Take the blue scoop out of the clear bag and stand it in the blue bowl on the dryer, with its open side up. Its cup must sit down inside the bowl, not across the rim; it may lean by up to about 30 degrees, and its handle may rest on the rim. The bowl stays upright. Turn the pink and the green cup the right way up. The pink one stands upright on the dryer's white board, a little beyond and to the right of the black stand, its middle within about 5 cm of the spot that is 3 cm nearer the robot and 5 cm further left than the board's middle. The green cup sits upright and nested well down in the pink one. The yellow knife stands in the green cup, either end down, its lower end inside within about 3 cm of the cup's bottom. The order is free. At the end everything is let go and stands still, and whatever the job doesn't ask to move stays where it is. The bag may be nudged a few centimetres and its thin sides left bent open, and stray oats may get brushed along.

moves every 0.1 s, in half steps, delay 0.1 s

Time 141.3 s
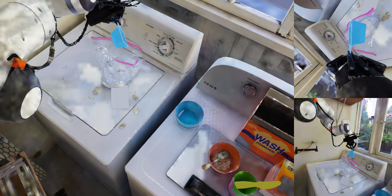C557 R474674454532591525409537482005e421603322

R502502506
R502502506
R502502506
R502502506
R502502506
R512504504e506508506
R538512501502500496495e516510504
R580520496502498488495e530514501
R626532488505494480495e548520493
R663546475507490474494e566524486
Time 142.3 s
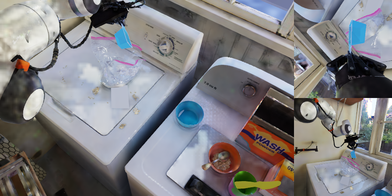C557 R483676453536589527411542482005e425605322

R687558461509484472494e583528474
R696566444509478470495e593530461
R692568430509472468495e602532447
R677568417511466468495e604534431
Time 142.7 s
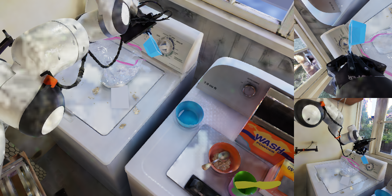C557 R514684446548581535421557477005e438609317

R653566404511460470495e604534417
R623564394513454474495e601536401
R591556383515450476495e593536389
R558546376519446479494e586536376
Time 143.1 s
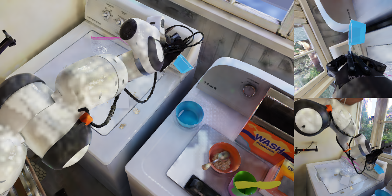C557 R539694430551569551437571467005e453615303

R524534371521446483494e574534368
R494522368522446485495e560534364
R470508369524448485495e546532365
R454496373524450487495e534530371
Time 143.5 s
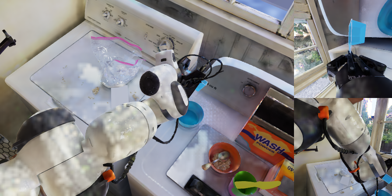C557 R542699408540557572456580460005e464621284

R443486380524456489495e522526381
R441482388522460491495e511522390
R441480406518466491495e505520404
R450482429514474492494e500516428
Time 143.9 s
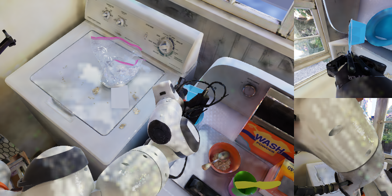C557 R535696390525545586470588462005e467625267

R465488455510484496494e499510454
R478494483504492498495e499504478
R486498500
R492498506
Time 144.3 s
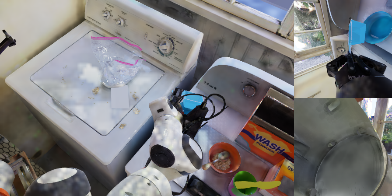C557 R531695384519540589474590465005e467627259

R496498504
hold
R502504496
R502504496
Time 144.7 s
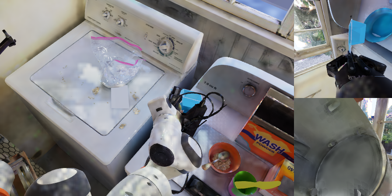C557 R530694384519540590474590465005e467627259

R504504496
R504504496
R504502496
R504502496
R502502498
hold
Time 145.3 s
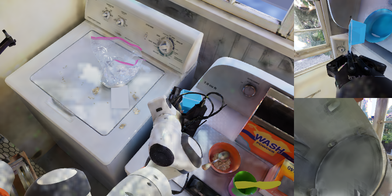C557 R530695384519541589474590465005e467627259

hold
hold
hold
R502528502496508502495
R504558506494518502495
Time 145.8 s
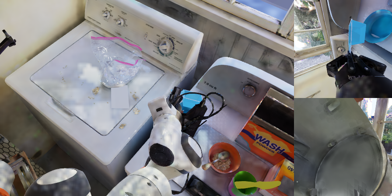C557 R531696384520542588474589464005e467628257

R502564510494518502495e515602400
R494568512502514504495
R492568510508508506495
R498558512514506504495e518656431
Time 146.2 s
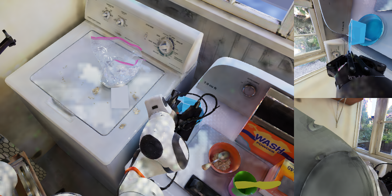C557 R531708384529551581470585457005e468637248

R506542514516506502495e513634456
R512532514514504502495
R520520517514506502495
R522512517512504502495e508564498
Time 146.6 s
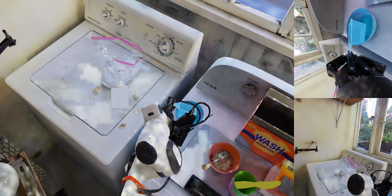C557 R529717384529549582470586459005e470650241

R522508515510504502495
R520510511508504502494
R518516509506502500494
R518522509506502500494
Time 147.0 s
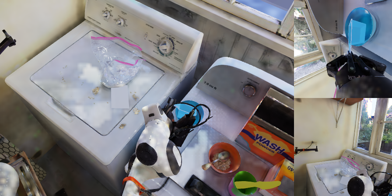C557 R529717384529548583469587461005e470654241

R516524508508502500494
R514518510508502500494
R514512508508502502494e506536506
R514504508508502502494e504526506
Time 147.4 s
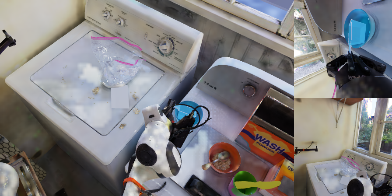C557 R529720385530548582469587461005e470657241

R514500508506502500494
R514498508506502500494
R514498508506502502494
R512498508508500502494
